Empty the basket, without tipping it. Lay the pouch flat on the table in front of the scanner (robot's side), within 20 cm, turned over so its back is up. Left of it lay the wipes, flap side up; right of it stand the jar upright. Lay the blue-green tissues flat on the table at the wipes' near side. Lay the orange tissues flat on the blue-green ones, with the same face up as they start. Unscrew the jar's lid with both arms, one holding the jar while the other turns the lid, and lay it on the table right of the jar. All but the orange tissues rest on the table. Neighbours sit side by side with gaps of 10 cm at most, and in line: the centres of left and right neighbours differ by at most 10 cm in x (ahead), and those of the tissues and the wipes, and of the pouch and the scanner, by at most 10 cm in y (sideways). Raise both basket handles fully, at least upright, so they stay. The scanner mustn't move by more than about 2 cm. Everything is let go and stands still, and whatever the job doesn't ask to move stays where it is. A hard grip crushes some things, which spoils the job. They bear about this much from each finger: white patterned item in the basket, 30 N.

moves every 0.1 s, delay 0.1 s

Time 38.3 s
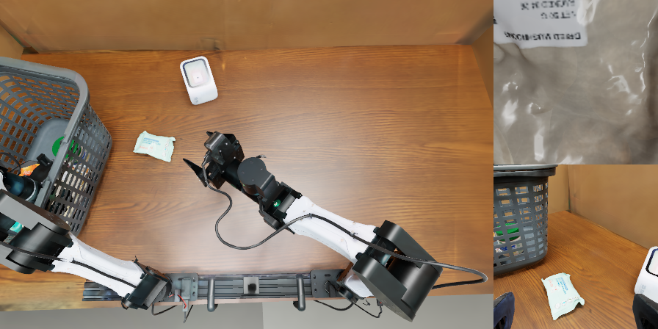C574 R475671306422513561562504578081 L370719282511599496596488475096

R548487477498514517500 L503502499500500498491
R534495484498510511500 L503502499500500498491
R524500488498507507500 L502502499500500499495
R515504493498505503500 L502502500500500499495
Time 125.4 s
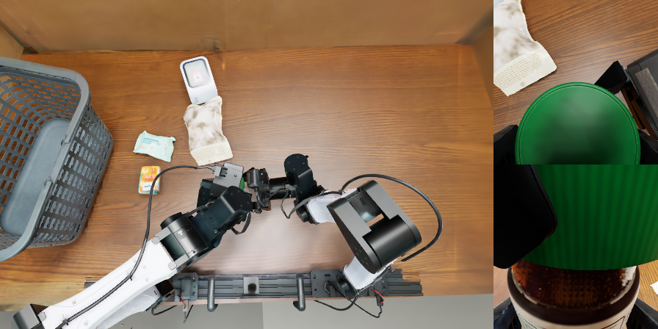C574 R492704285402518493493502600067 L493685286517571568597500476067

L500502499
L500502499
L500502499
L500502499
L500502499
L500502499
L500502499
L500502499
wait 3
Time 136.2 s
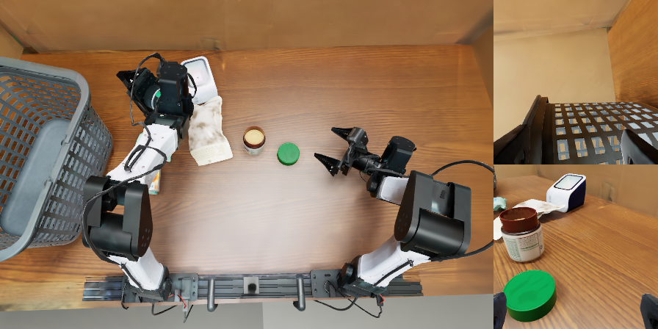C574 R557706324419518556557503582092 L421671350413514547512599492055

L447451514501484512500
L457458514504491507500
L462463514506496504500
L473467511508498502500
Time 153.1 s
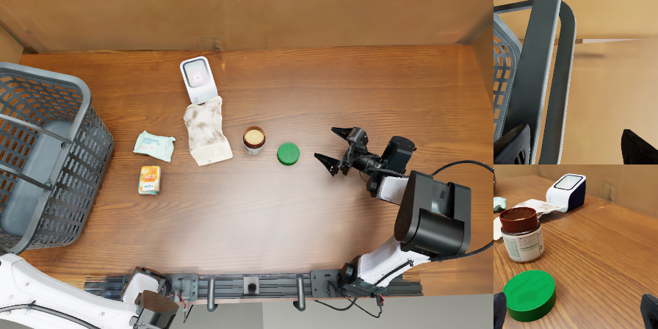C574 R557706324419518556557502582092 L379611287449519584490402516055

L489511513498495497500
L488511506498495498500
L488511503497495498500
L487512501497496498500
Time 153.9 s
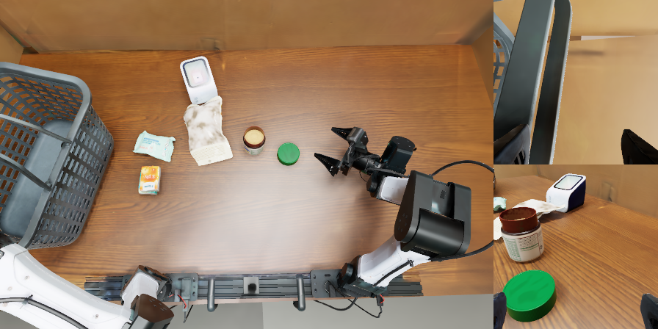C574 R557706324419518556557502582092 L379611290449519584490402516055

L490511499498497498500
L492510499498497498500
L493510500498498498500
L494510500498498498500
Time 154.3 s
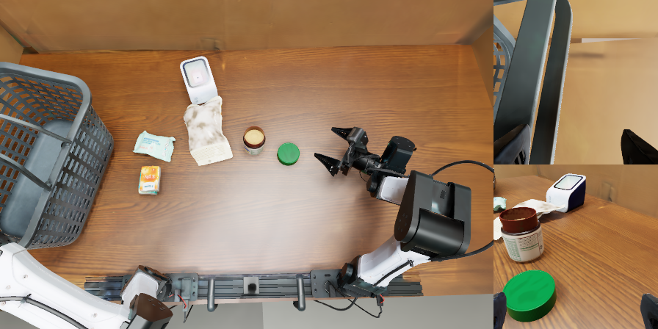C574 R557706324419518556557502582092 L378611290448519583489402516055

L495510500498498498500
L496509500498498498500
L496509500
L497508500
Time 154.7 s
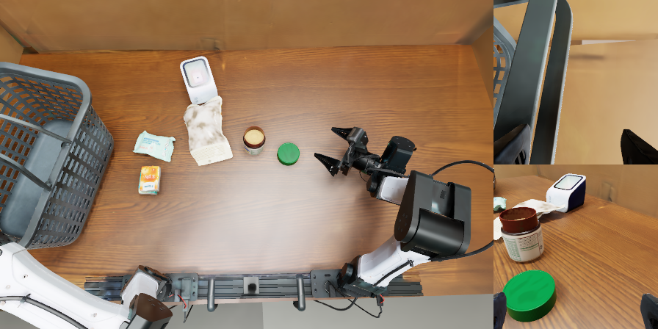C574 R557706324419518556557502582092 L378611290447519583490402516054

L498508500
L498507500
L505505493499501499500
L513501486499503499500
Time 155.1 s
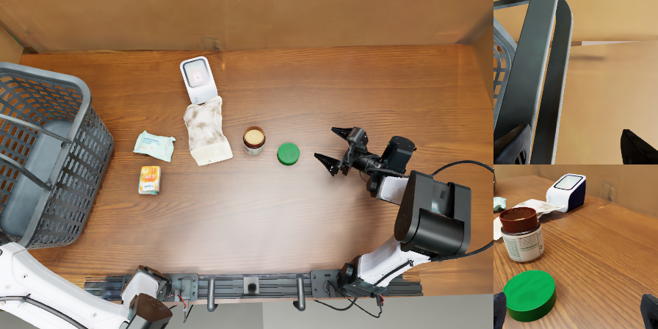C574 R557706324419518556557502582092 L378611290447519582490402516054

L522498473499503499500
L532494462499504500500
L533494468500505499500
L530492479501506500500
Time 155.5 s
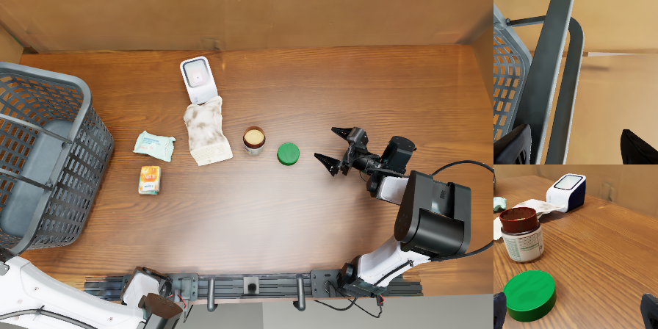C574 R557706324419518556557502582092 L379613280442524578484403518054

L525486492503507504500
L523484498503507505500
L522483501503508506500
L521484501503507505500
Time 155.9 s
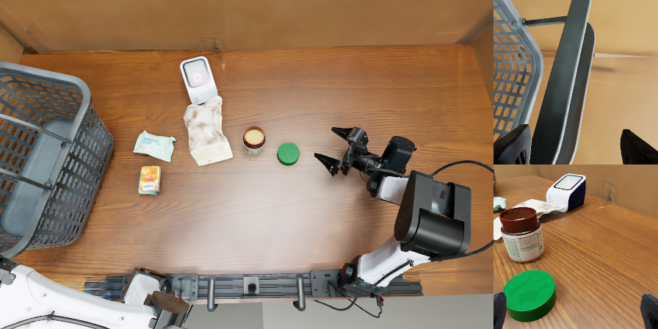C574 R557706324419518556557502582092 L381614276443526577482404519054

L520484501503507505500
L520484500503507505500
L518485500503506505500
L513489501502504504500
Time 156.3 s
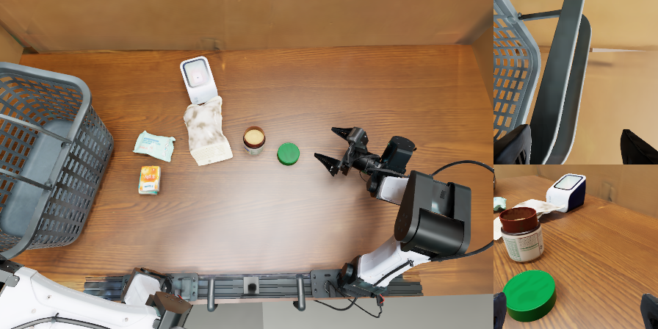C574 R557706324419518556557502582092 L384612276445524580484403519054

L507493501501503502500
L502496501
L500497501
L498498500
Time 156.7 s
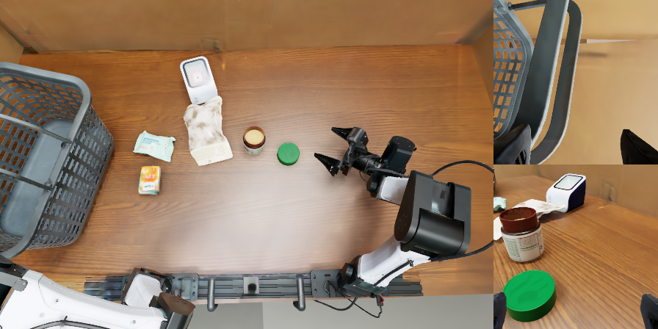C574 R557706324419518556557502582092 L387610276447522582487402518054

L497500500
L497501500
L497502500
L498501500
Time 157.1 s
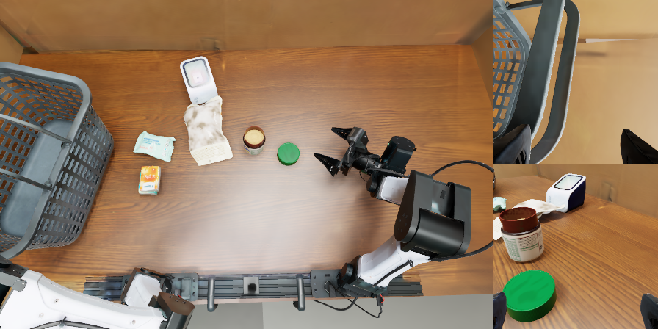C574 R557706324419518556557502582092 L386610276447522582487402518054

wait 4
L496502501
L492505502
L484509506500498499500
L477512509
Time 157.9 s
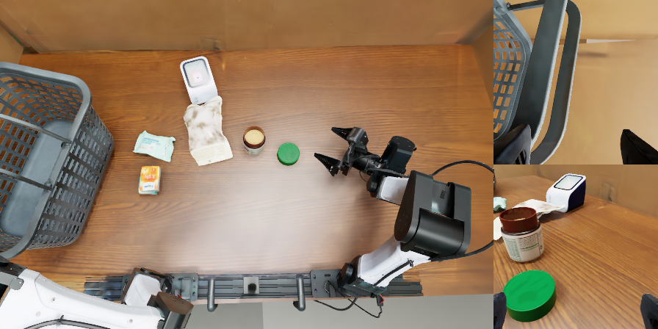C574 R557706324419518556557502582092 L385610277447521582488402518054

L476516512499498498500
L478519514499498497500
L486517517499498497500
L492515518500498496500
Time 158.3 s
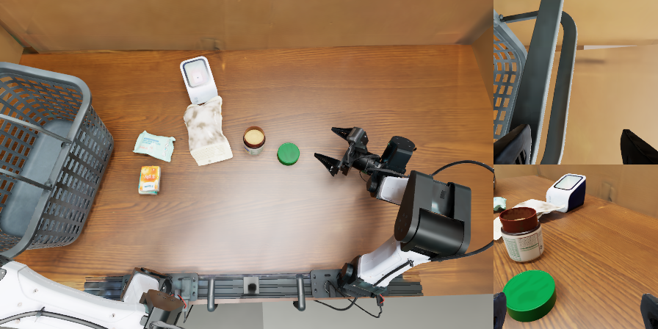C574 R557706324419518556557502582092 L379611280446520582490402517054

L495513517500498496500
L495513516500497496500
L495514517500498496500
L496514517500498496500
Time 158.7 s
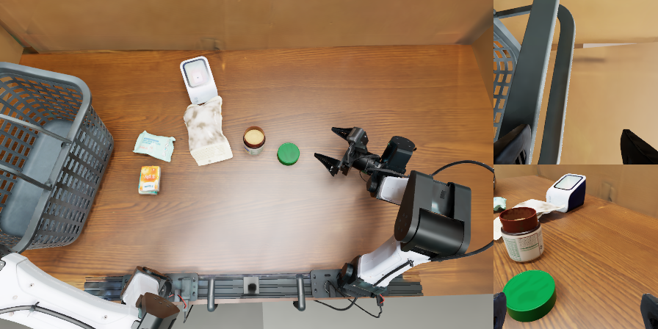C574 R557706324419518556557502582092 L379611285446520582491402517054

L497514515499499496500
L497514513499499496500
L497514510499499496500
L496513507500499496500
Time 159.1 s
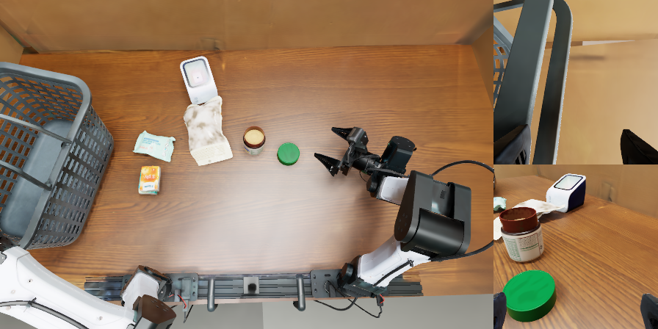C574 R557706324419518556557502582092 L379611289446519582491402517054

L496513505500499496500
L496513505499499495500
L497514505499499495500
L497513505499499496500
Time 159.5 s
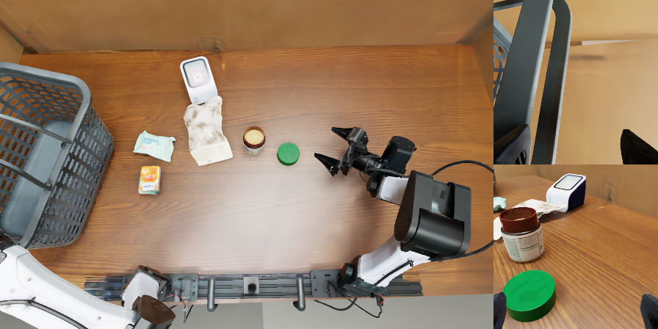C574 R557706324419518556557502582092 L379611289446519582491402517054

L496513504499499496500
L496513503499499496500
L496512501499499496500
L496511500498499497500
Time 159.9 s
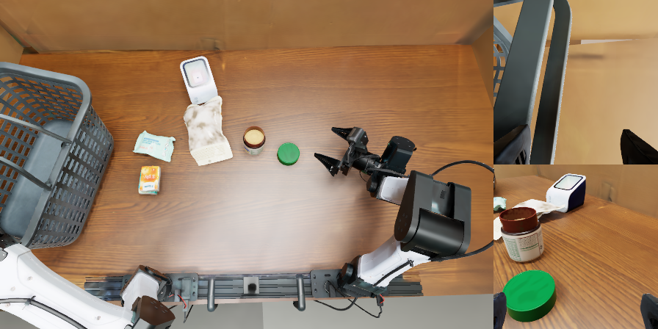C574 R557706324419518556557502582092 L379611290447519582490402516054

L496511500498499497500
L496511500498499497500
L497507500498499498500
L498503500498499498500
L499497500
L500490500
L503481497499500500500
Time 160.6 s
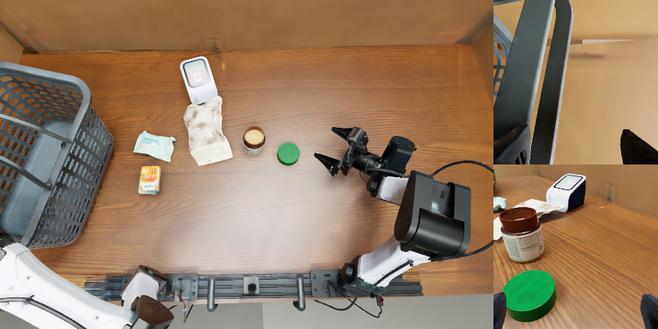C574 R557706324419518556557502582092 L379611291447520582488402517054

L507475494500501501500
L515473482501501503500
L523472472503502504500
L523471470503501506500
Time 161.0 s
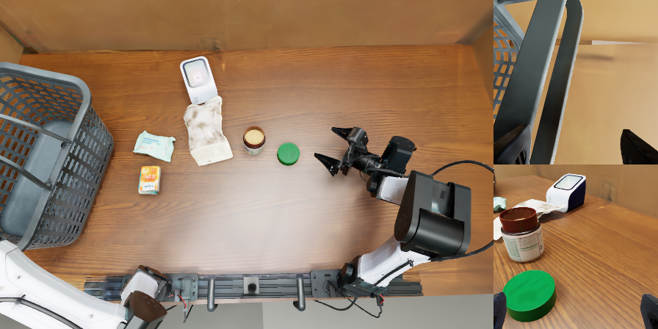C574 R557706324419518556557502582092 L379612287447528580480404521054

L524469475504502508500
L522468485504503509500
L519471491504504509500
L516473494503504509500
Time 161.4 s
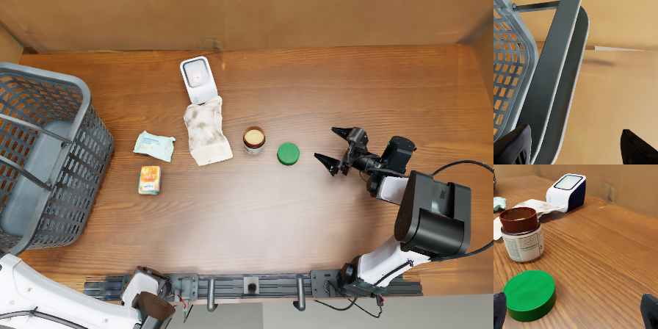C574 R557706324419518556557502582092 L382610282446528579479404520054

L515474494503504509500
L515474495503503509500
L515474495503503509500
L514477495503503508500
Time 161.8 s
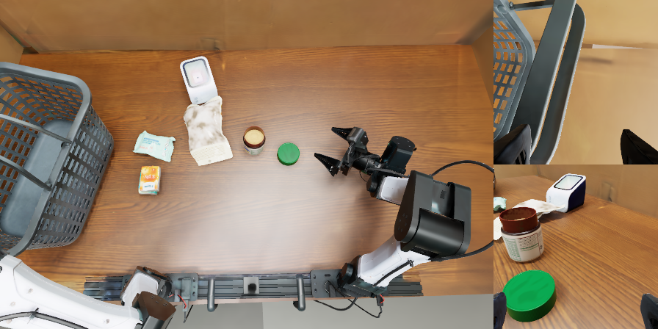C574 R557706324419518556557502582092 L382609282446527580481404519054

L510485497502502506500
L504494499501501503500
hold
L497501501
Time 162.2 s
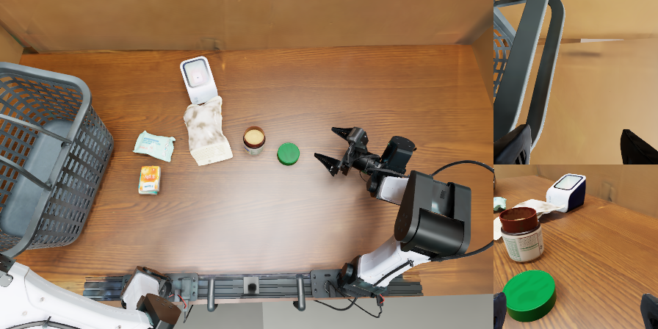C574 R557706324419518556557502582092 L386604281446522582487402518054

L497501501
L498502501
L498502501
L498502501
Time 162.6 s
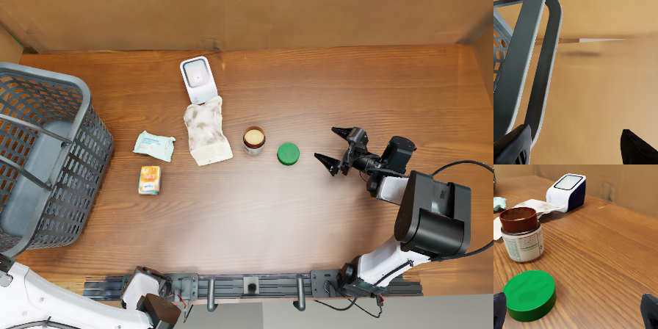C574 R557706324419518556557502582092 L386603281446521582488402517054

L498502501
L498503501
L498503501
L498503501
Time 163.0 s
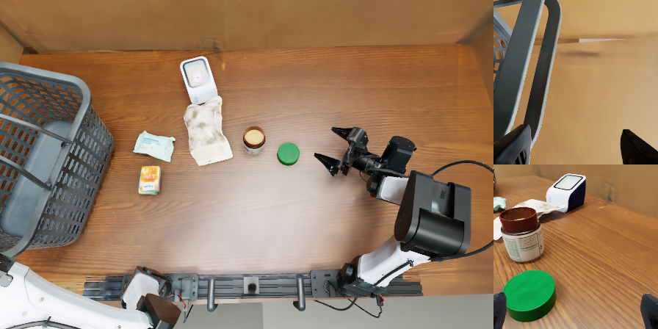C574 R557706324419518556557502582092 L386603281446521582488402517054

L498503500
L498503500
L499502500
L499502500
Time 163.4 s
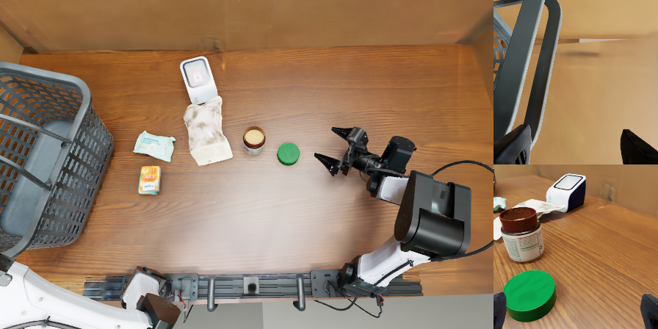C574 R557706324419518556557502582092 L386603281446521582488402517054

L499502500
hold
hold
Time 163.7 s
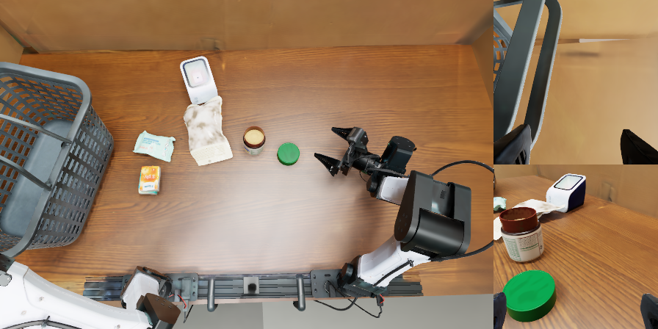C574 R557706324419518556557502582092 L386603281446521582488402517054

done
